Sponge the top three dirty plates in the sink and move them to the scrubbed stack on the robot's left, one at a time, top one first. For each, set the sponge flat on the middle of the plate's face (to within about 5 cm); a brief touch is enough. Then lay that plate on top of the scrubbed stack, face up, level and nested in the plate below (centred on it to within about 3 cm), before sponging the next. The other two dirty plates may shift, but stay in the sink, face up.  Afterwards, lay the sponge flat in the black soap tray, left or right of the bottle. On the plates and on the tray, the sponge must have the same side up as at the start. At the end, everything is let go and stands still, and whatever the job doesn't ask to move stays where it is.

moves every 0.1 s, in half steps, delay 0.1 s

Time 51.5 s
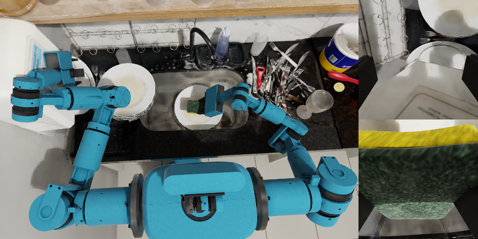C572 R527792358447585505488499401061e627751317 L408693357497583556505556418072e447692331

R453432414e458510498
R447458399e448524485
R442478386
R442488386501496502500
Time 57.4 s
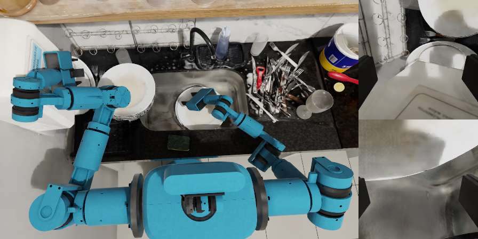C572 R515809377449579533427480435072e607765301 L408693357497583556505556418072e447692331

R603476446443576492500
R606484444445576496500
R610490444449576498500
R610512444461568503500e534522466
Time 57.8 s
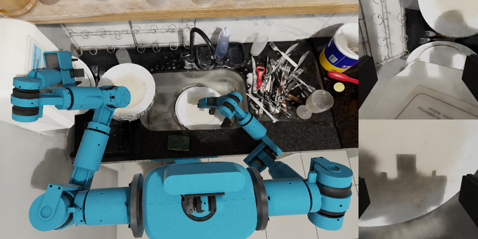C572 R543805363471594517405470507072e606768295 L408693357497583556505556418072e447692331

R605528446474560507500e550532441
R583532456484542504500
R551522472491526505500
R525512486496512502500
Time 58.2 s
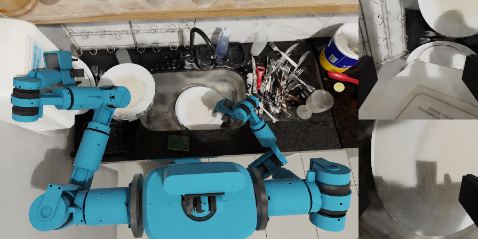C572 R558810355472595514413469539072e611773287 L408693357497583556505556418072e447692331

R507504496
hold
hold
R496522497498500496494
R494542497497500495494
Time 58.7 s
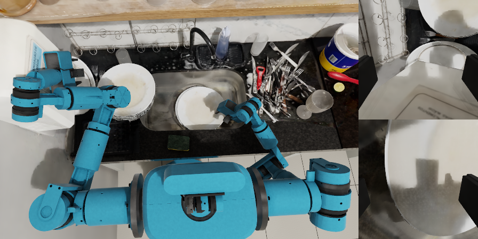C572 R560811354472595514415469543070e612774285 L408693357497583556505556418072e447692331

R490550499
R489552504
R490542503
R494530501
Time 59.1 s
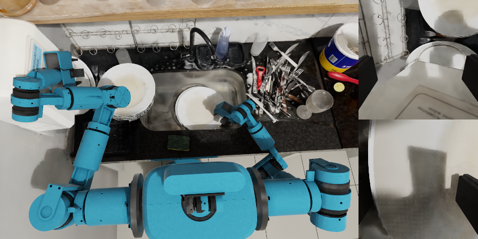C572 R558821355474596513415471543067e612774283 L408693357497583556505556418072e447692331

R496514502
R500504500
hold
hold
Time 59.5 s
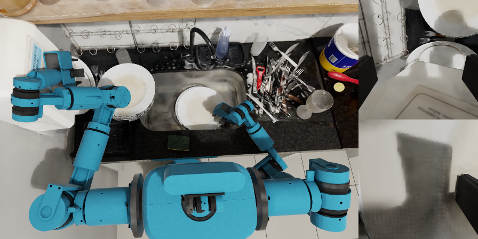C572 R557824355474596513415471543066e611774282 L408693357497583556505556418072e447692331

R500498500500500500460
R500494500500500500460
R500488500501500502460
R500486500502500504460
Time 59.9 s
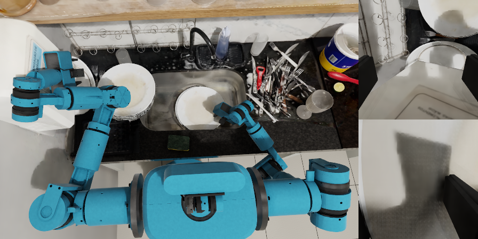C572 R557822355473595513415470543045e612774282 L408693357497583556505556418072e447692331

R498468501505500509460
R500454500506500515460
R500432500512500525464
R498416501517500534470
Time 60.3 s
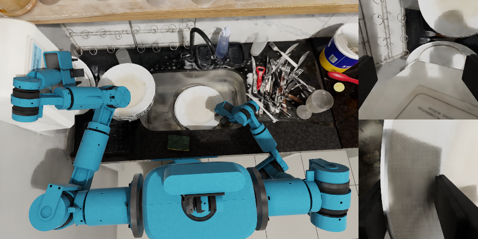C572 R556812355462591518419458541024e614775279 L408693357497583556505556418072e447692331

R500408500520502539477
R503406501521502539483
R500406500520500539488
R496406502520500541493
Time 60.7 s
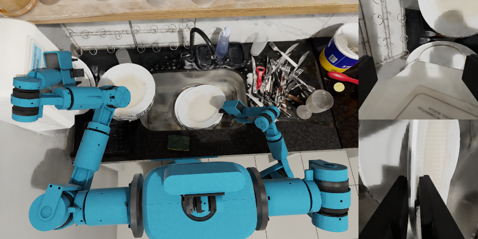C572 R556795355440575529433434534006e619778272 L408693357497583556505556418072e447692331

R494410506521502543500
R489412506522502545500
R488424507520500541500
R486434508519500538496
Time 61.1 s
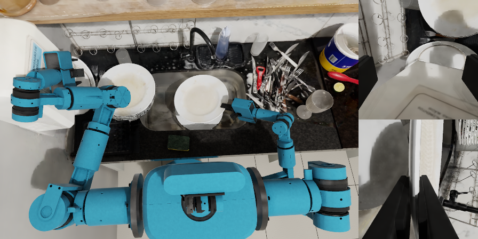C572 R553774356419543540461410519005e620779262 L408693357497583556505556418072e447692331

R488456507513502527496
R491474505506500515496
R495488503501500506496
R498494501
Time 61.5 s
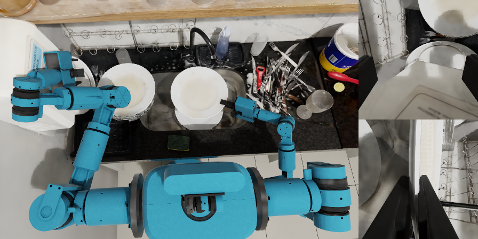C572 R552768357414530542474405514005e619780258 L408693357497583556505556418072e447692331

hold
hold
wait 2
R485478502
R470456503
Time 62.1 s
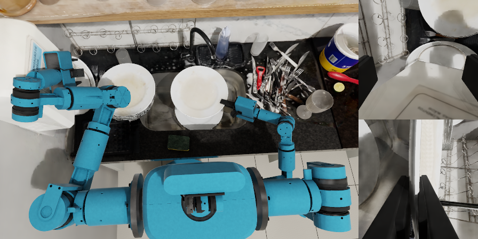C572 R551767357415530543474405514005e617780260 L408693357497583556505556418072e447692331

R442424507
R422406509503498501496
R397416511503492501496
R381438513503490501496
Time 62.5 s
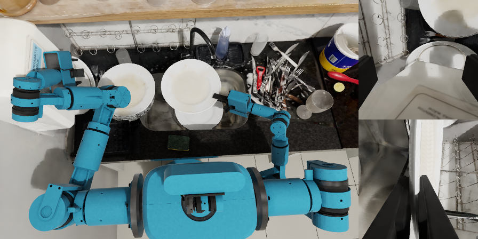C572 R538752359414530542474405514005e609778270 L408693357497583556505556418072e447692331

R370466512503488501496e453478560
R364486511500486500496e466478555
R367500512499484498496
R366498514500484500496
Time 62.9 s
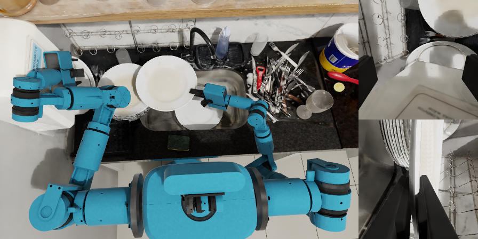C572 R510746361411530534473405512005e598773283 L408693357497583556505556418072e447692331

R365496513501484502496e459466559
R365496513501484502496e470460565
R373502513501486497496
R374498512501486497496
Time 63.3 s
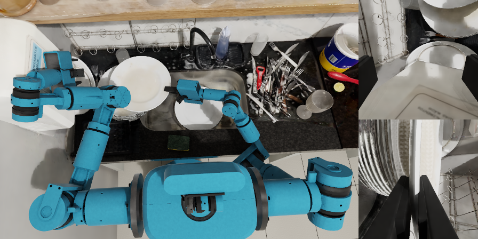C572 R482747364407529523472404509005e589766295 L408693357497583556505556418072e447692331

R404512507499490494496e472454557
R434528504498494488496e493460554
R467534507498498485496
R485528506499500487496
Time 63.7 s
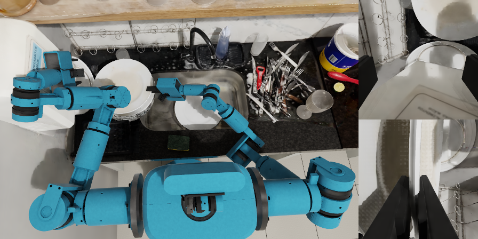C572 R464751366408536517465407507005e583758305 L408693357497583556505556418072e447692331

R494514501501500493496e511488519
R498502501e516494516
hold
hold
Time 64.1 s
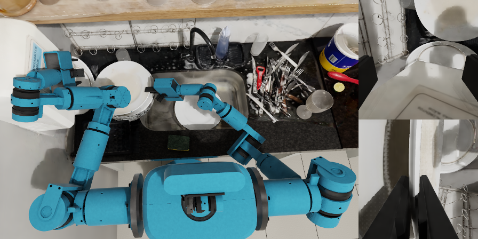C572 R463753366410539517461408508005e583755308 L408693357497583556505556418072e447692331

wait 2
R502498499499500498514
R504498498499500494513
R515504498499500489507e528480535
R525508495497500486500e542476543
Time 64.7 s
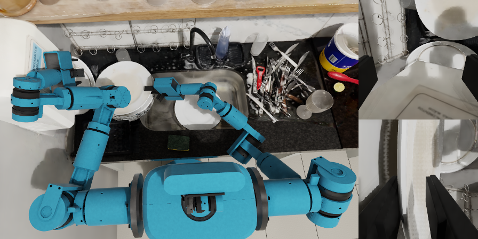C572 R463752365411542516458409509017e584754310 L408693357497583556505556418072e447692331

R542508497499500482500
R549502494497500481500
R545500494498500483500e535476535
R537498498499500487500e536472537
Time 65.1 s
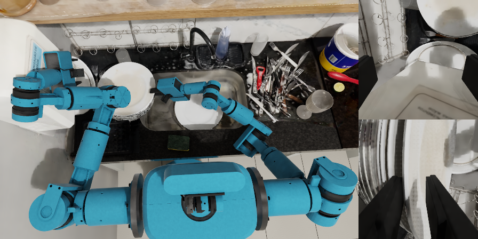C572 R471754364416553515448415511017e590750316 L408693357497583556505556418072e447692331

R522498499500500491500
R507500501
hold
hold
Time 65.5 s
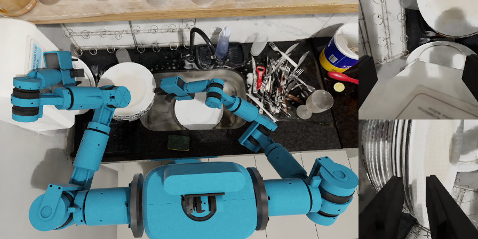C572 R475753364419556515445417511017e595747320 L408693357497583556505556418072e447692331

hold
R523498496500500500540
R545494491500498500540
R566500470512486493540
R577504449525472488527
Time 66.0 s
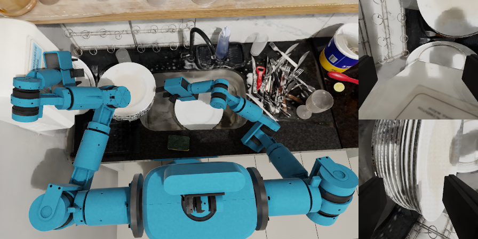C572 R483752360419557513443418505061e601748321 L408693357497583556505556418072e447692331

R561518432539456483511
R542528422549442477500
R535530419554436475500
R533528420556436474500
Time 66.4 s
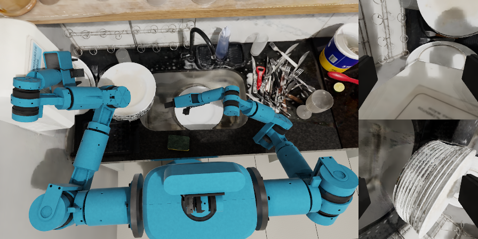C572 R492756345424565504439431460071e611746323 L408693357497583556505556418072e447692331

R533528420556436474500
R533528420556436474500e492484511
R533528420554438475500e480496502
R529526416551438476500
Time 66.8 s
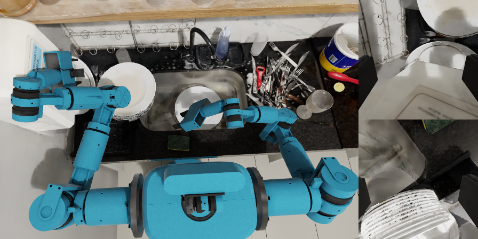C572 R500763328438578501461470413071e613741327 L408693357497583556505556418072e447692331

R530546422540452482500
R531562428527466487500e498548463
R525558450512484493500e502562451
R513544470
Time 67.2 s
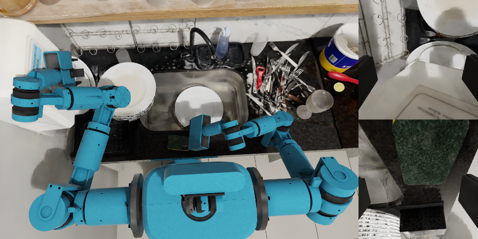C572 R507774312447585504491499400071e611745323 L408693357497583556505556418072e447692331

R507524487
R503508496
hold
hold
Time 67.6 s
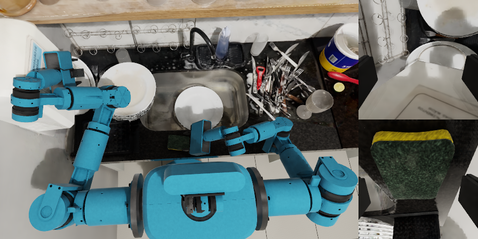C572 R508778310447585504490499400071e612749320 L408693357497583556505556418072e447692331

R496506502
R489512501
R488514502499504498500
R487514501e481522478
R488512500500502500500e483526473
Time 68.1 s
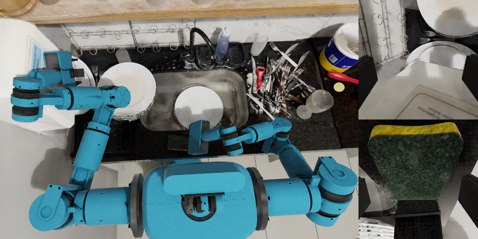C572 R506779311447585505489499401071e611750319 L408693357497583556505556418072e447692331

R490514499
R493516499
R493518499
R496514500e496518480
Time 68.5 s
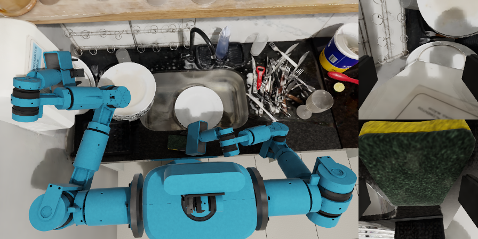C572 R504782311447585506488499401071e609754315 L408693357497583556505556418072e447692331

R496514500e494520476
R493516499
R496518500
R497510499
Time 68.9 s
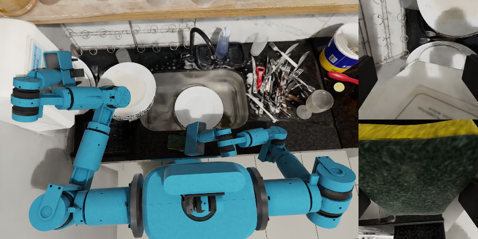C572 R503785311447585505488499401071e609757312 L408693357497583556505556418072e447692331

Re495506491
hold
hold
hold
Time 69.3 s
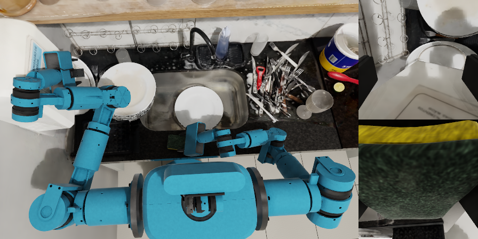C572 R502786310447585505489499401071e608758310 L408693357497583556505556418072e447692331

hold
R501500502500500500495
R501498502500500500495
R506476506500500500494
R509456513500502500494e486494508
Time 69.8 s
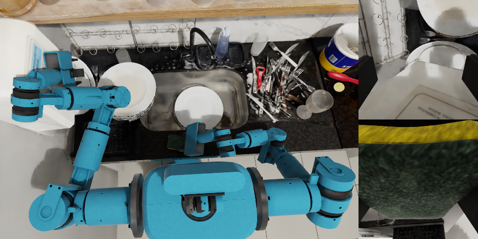C572 R503786311447585505488499401067e608758311 L408693357497583556505556418072e447692331

R526446534503508501494e496494509
R540444548501516502494
R565466572500528500494
R579488589500536500494
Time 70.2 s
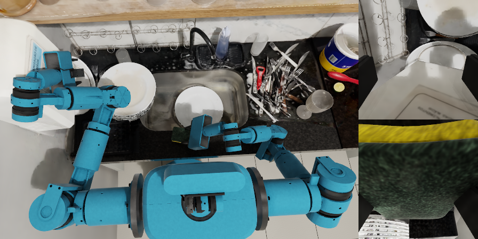C572 R511775321448585512476499403061e610756312 L408693357497583556505556418072e447692331

R586498594500540500495e549518477
R588500593500542500495e541522471
R586502590498544501507
R587500591500544500500
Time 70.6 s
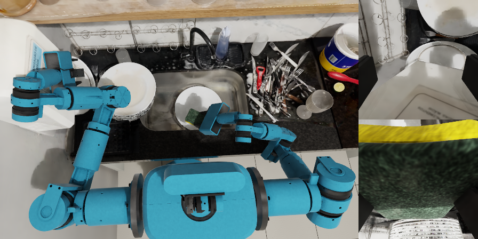C572 R527774339453585526451500413061e619758310 L408693357497583556505556418072e447692331

R588500593500542500500
R588500593500542500500e523506487
R590500592500544500500e514508488
R586502590500544500500
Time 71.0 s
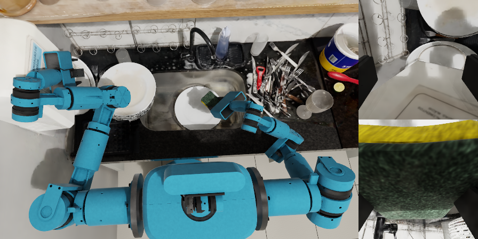C572 R546774359464585539426500433061e626758309 L408693357497583556505556418072e447692331

R584500591500542500500
R587500591500542500500
R586498594500542500500
R583498596500542500500
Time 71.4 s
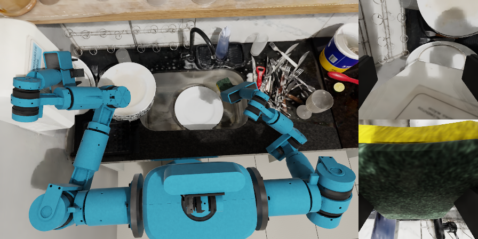C572 R564775379479585548408500460061e629757310 L408693357497583556505556418072e447692331

R563498602500540500500e480480529
R545498606500538500500
R517498577500526500500
R501496552500516500500
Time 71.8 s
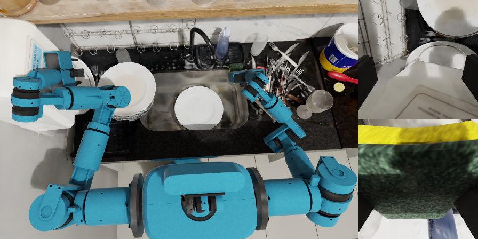C572 R577776400494585552401500488061e626753316 L408693357497583556505556418072e447692331

R497498524500508500500
R499498507
hold
hold
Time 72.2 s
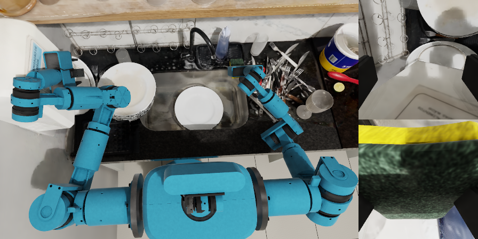C572 R577775405497585552400500494061e623750319 L408693357497583556505556418072e447692331

R501502522
R503504546
R504508569
R504510582
R502516581
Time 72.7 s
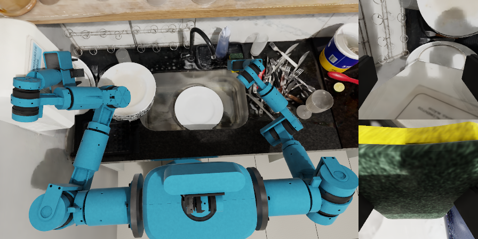C572 R577777416497585552400500494061e621746323 L408693357497583556505556418072e447692331

R499522576
R498528547
R499530523
R499528510
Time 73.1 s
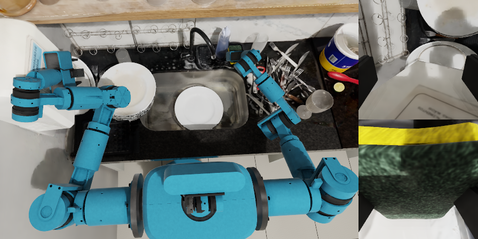C572 R577783430497585553400500494061e617741328 L408693357497583556505556418072e447692331

R500524504
R499514503e490510494
Re491508496
hold
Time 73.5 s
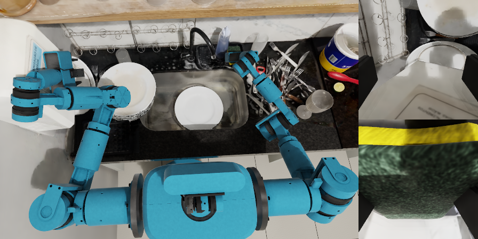C572 R577785431497585553400500494061e615741327 L408693357497583556505556418072e447692331

hold
hold
R500500500500500500514
R500498500500500500511
